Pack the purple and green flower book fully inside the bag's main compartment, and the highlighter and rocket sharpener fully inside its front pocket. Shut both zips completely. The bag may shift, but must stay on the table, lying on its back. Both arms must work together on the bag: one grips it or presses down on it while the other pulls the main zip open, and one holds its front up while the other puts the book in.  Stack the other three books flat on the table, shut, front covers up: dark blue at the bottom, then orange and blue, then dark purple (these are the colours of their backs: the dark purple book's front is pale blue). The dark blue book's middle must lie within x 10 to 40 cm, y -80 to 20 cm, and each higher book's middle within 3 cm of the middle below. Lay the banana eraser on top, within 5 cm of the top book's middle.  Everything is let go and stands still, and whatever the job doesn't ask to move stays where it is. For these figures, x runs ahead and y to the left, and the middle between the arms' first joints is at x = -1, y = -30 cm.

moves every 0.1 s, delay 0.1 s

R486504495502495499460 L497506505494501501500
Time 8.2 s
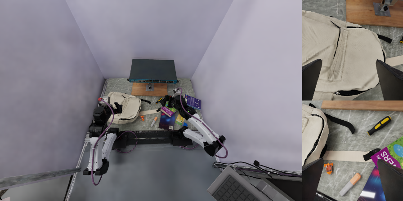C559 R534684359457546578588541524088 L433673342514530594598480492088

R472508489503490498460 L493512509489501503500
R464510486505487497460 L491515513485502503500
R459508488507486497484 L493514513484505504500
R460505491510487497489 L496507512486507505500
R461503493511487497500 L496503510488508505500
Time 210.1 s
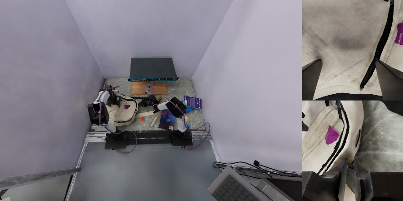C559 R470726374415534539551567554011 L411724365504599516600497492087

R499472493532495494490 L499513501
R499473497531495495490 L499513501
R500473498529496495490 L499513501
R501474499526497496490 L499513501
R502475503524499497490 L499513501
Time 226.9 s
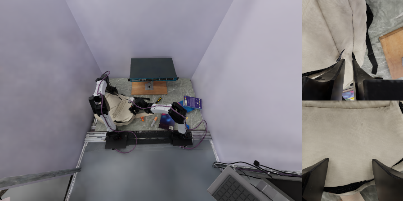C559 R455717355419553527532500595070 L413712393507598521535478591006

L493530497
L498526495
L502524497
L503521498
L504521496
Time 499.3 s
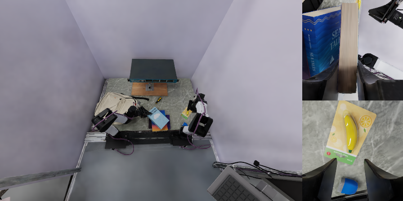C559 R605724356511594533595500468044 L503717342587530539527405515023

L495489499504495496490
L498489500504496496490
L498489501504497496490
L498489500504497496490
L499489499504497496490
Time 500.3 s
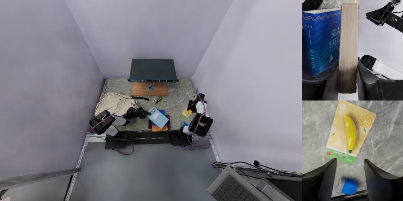C559 R605724356511594533595500468044 L502716342585527544524404513023

L501497500
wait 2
L500502499
L500502499
L501502499
L501502498
L501502499
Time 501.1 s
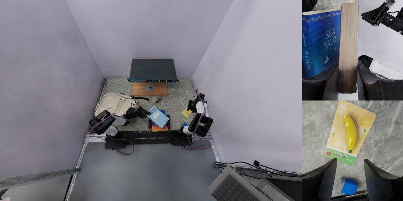C559 R605724356511594533595500468044 L502714342586525545522403512023

L500502499
L500502500
L500502500
hold
L500502500
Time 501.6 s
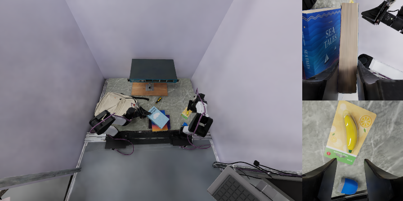C559 R605724356511594533595500468044 L502714341586525544522403512023

L500502500
hold
hold
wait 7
L502505500
L504511498
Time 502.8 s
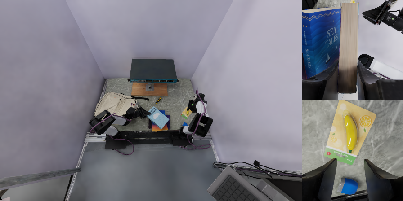C559 R605724356511594533595500468044 L502715341586526544522403513023

L504514498
L504510498503499499490
L501507499504498499490
L498509500503498500490
L496508500
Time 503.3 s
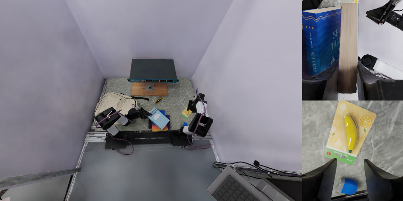C559 R605724356511594533595500468044 L504719341587526543522403513023

L495507500
L495507499500498501514
L495508500500498501512
L496509500500498501526
L496510500500498502515
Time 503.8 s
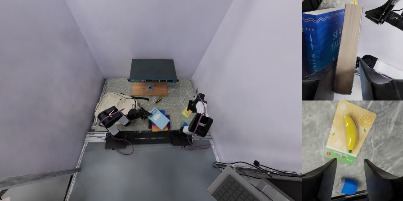C559 R605724356511594533595500468044 L505720341587524543521403512036

L497509500500498502524
L497509501499498502514
L497510500499498502524
L497511500499498502515
L498511500499499502522
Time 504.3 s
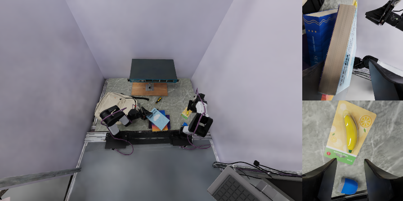C559 R605724356511594533595500468044 L505721342587523544520403511070

L498511500499499503513
L498509500499499503509
L498507500
L498506500
L498506500
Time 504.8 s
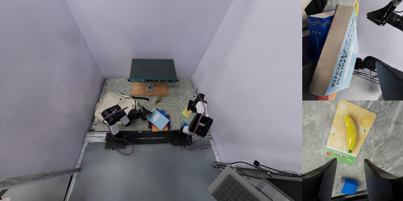C559 R605724356511594533595500468044 L505722342587524544520403512087

L498506500
L498506500
L498506500
L498506499
L498506499
L498506499
L498505499
L498505498
L499504498
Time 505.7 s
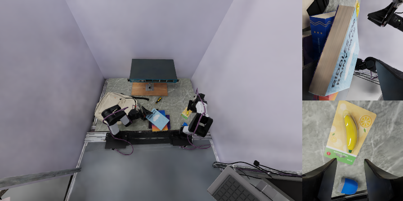C559 R605724356511594533595500468044 L505723342586525544521403512087

L499502499
hold
hold
hold
hold
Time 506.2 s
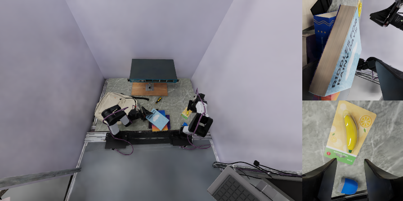C559 R605724356511594533595500468044 L504724342586526544523403513087

hold
R501515501 L500502500
R501530502 L500504500
R501529502 L500504500
R501534504 L500502501
R503534508 L500500500
R503535507 L500500500501500500500
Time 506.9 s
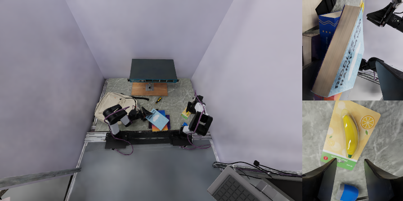C559 R605732355511594532595500468044 L504726342586527544523404513087

R502534505 L499500500
R503521506
R503511507503500499500 L498499500
R503506506 L496499498499500501500
R501505503 L494499497
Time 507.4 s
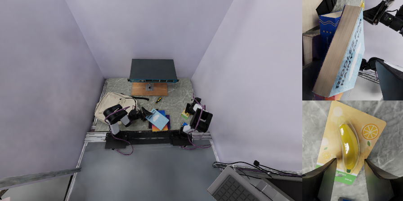C559 R605740356511594533595500468044 L504726341586527544524404513087

R500506501500500500460 L492499495498500503500
R499506499499499500460 L490499494497500505500
R499506498499500500469 L486500493496500507500
R499506498499500500478 L484502493495500509500
R499506498499500500478 L481508492493500512500
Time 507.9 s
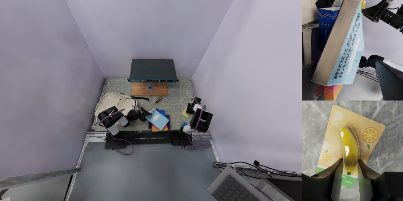C559 R605740357512593535595500468023 L502724339585530544526405514087

R499506498499500501478 L480510491492500514500
R499506498 L478510489491500515500
R499506498 L478509488490501515500
R497496498 L479504489490500514500
R496485498 L482498491490501513500
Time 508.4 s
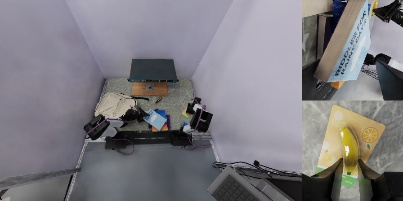C559 R605740357512593535595500468023 L494724336580543542539410519087

R491473496 L488491495492501511500
R487460494 L490490498494500509500
R483451495 L492495499495499507500
R483450496 L494498501496499505500
R483458492 L496497504498498503500
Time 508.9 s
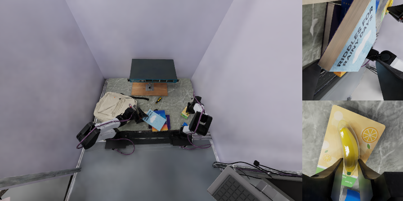C559 R602732356510593535595501469023 L491721332576553537548415524087

R487472491 L499495507
R489477491497501500490 L500493508
R491477493 L500491509
R492475496 L500491509
R494474498 L500494507
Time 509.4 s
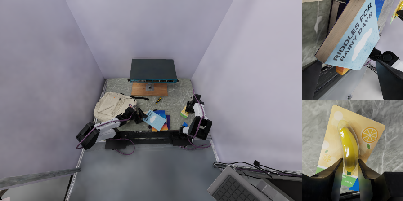C559 R597724353509594532595501469023 L490722332575556536550417526087

R495476499 L500496504
R495478498 L500498503
R495479499 L500498502
R495478499 L500498502
R496479500 L500499502
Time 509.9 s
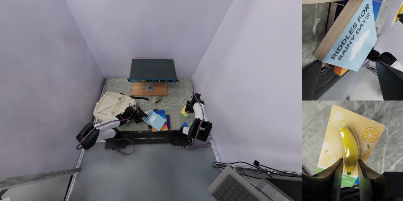C559 R595720352510594532595501469023 L490721333575556536549417526087

R498481500502501498490 L500499502
R499484501502501498490
R500486501
R500486502503501498490
R500486503503500498490
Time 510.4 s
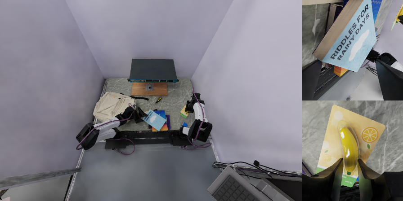C559 R595719352510595531595500468023 L490720333574556537549417526087

R500487503503500499490
R500492501
R500498499
R500501498
hold
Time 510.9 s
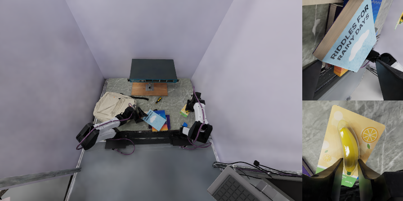C559 R595715352511593534595500468023 L490720333574556537549417526087

hold
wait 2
L507500502
L514500504
L520500505
L524499502
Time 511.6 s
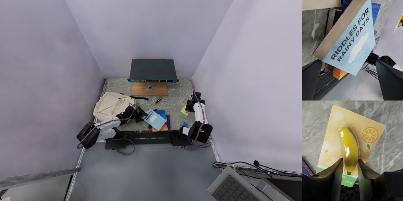C559 R594715352511594533595500468023 L491721336573556540550417526087

L526498498498502498500
L527497497498503497500
R486498498500495500490 L527497497497503497500
R473496496500491500490 L527498496497503497500
R462494493500487500490 L527498496497503497500
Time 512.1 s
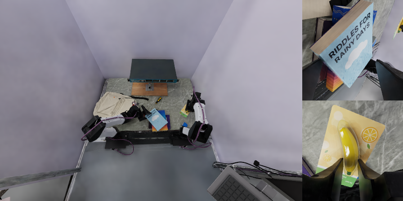C559 R593715352510593534595500470023 L499721339571557542551418525087

R458494489499486500490 L527498495497503497500
R460495486498487499490 L520499493497503497500
R464498485497489499490 L514499490496503497500
R475499487497493499490 L508500489496503497500
R481499489498496499490 L507500488496504497500
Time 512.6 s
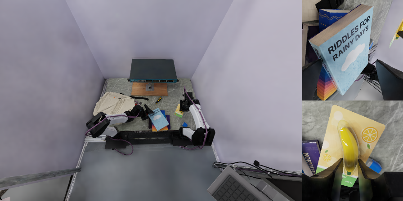C559 R577712351502593537600501492023 L505720341571556542550417525087

R485499491498497499490 L507500488496504497500
R484499492498496499490 L507500487496504498500
R486498493499496499490 L505501488496504498500
R489497495499497498490 L504502490497504499500
R494497496 L501502494498503500500
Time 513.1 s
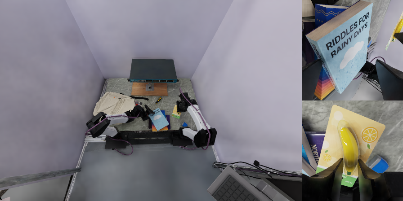C559 R570712348499594535600501500023 L506720340573555541549416525087

R498497498 L497503494
R501497499 L494502494
R501497499 L491502494
R501497499 L488503493
R501498499 L488504493
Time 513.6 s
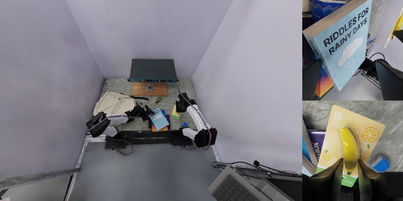C559 R569711347499594535600500501023 L507719339575554538548416525087

R501498500 L488508493
L489511494498499503500
L489513494498499504500
L489513494498499504500
L490511495498499504500
